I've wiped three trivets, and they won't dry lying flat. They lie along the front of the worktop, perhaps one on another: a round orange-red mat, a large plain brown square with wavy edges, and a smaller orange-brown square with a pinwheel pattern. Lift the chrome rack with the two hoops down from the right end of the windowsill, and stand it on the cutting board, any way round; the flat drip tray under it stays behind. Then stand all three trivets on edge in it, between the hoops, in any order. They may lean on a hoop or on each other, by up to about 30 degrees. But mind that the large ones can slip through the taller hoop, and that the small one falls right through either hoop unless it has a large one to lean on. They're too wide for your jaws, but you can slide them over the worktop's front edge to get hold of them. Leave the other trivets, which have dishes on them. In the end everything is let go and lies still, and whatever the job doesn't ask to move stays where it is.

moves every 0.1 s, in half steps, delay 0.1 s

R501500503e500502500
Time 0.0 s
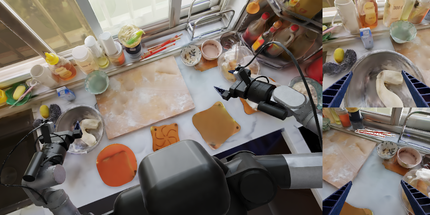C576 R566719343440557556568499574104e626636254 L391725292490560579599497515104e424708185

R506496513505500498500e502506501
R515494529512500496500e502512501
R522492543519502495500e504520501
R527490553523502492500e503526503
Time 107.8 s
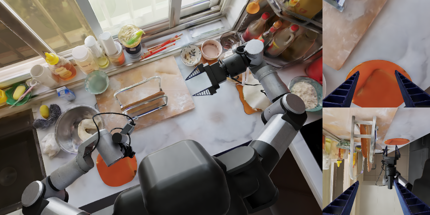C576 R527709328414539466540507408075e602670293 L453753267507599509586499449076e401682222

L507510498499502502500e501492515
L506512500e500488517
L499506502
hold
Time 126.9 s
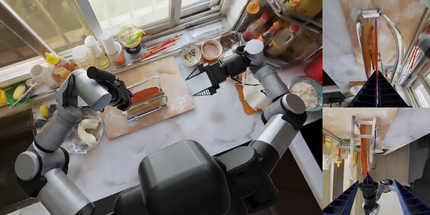C576 R527709328414539466540507408075e602670293 L467703317526594521460491591004e410654250

L510524506
L513524505
L507516503
L502514501
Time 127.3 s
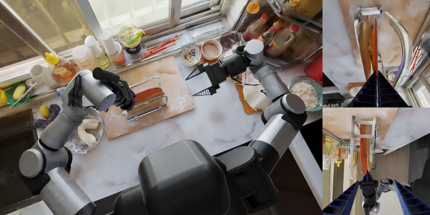C576 R527709328414539466540507408075e602670293 L469707318526594521460491591004e412656251

L500516500
L500516500
L500514500
L500512500
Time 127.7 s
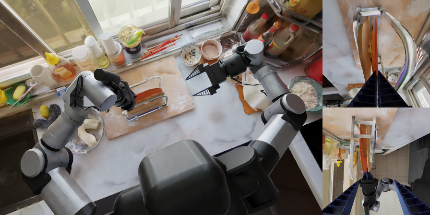C576 R527709328414539466540507408075e602670293 L469710318525594521460491591004e412658251

L500514500
L500510500
L500506500
hold
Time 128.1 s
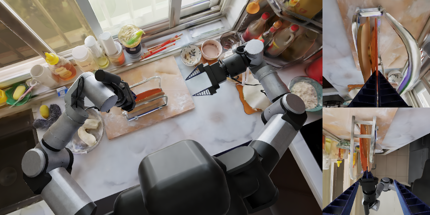C576 R527709328414539466540507408075e602670293 L469712318526594520460491591004e412659251

hold
hold
L500502500500500500514
L500502500500500500506
L499500497
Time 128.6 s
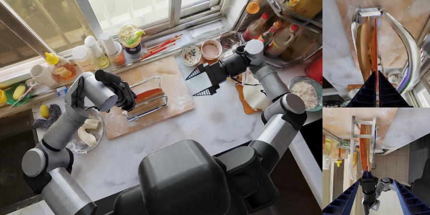C576 R527709328414539466540507408075e602670293 L469712319526594521460491591009e412659251

L500500500
hold
hold
hold
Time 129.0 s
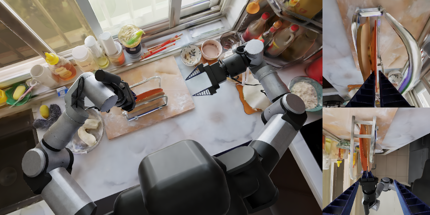C576 R527709328414539466540507408075e602670293 L469712319526594520460491591009e412659251

L495480496
L488462491
L483438489
L482428487
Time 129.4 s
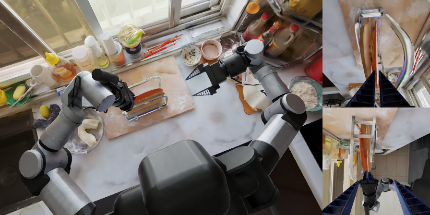C576 R527709328414539466540507408075e602670293 L468707317526595520460492591009e411656251

L482418491502500501540
L484412492500500500540
L491446496500498500540
L495482502502498501533
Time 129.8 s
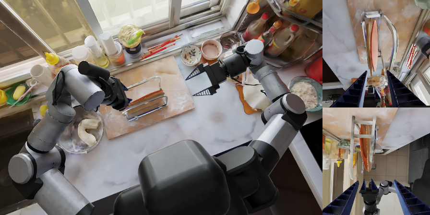C576 R527709328414539466540507408075e602670293 L465690315526595520460491591054e410649250

L498500499500500500520
L498500499500500500507
hold
hold
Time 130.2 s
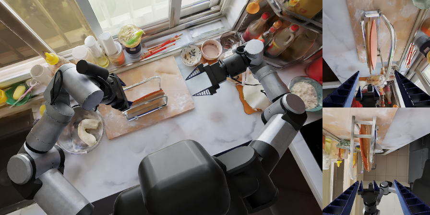C576 R527709328414539466540507408075e602670293 L465690315526595520460491591074e410648250

hold
hold
hold
hold
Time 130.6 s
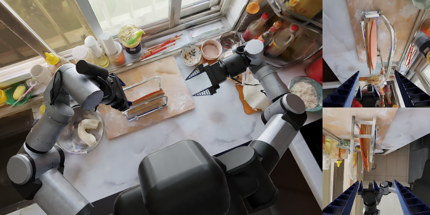C576 R527709328414539466540507408075e602670293 L465690315525595520460491591074e410648250

hold
hold
hold
hold
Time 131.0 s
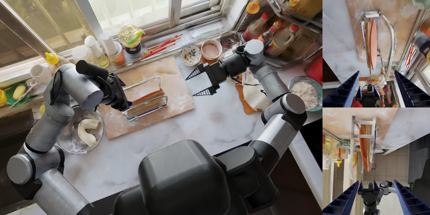C576 R527709328414539466540507408075e602670293 L465690315526595520460491591074e410648250

hold
hold
hold
hold
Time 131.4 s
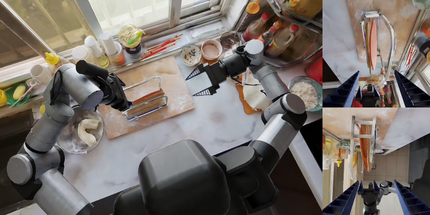C576 R527709328414539466540507408075e602670293 L465690315526595520460491591074e410648250

done
